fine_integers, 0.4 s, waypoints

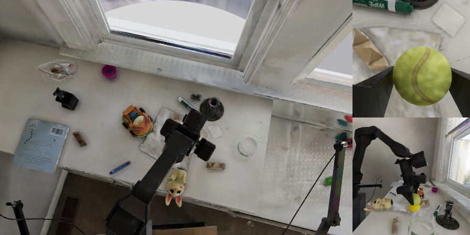R 347 -241 62, 28 -18 -94, -57 -82 -1, 55. Camera 118 -185 1072, 29 -1 -96, -6 -100 -1
34693,-24078,6226,28720,-9084,4931,5539

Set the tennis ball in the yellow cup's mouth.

34651,-24113,6180,28694,-9097,4990,7860
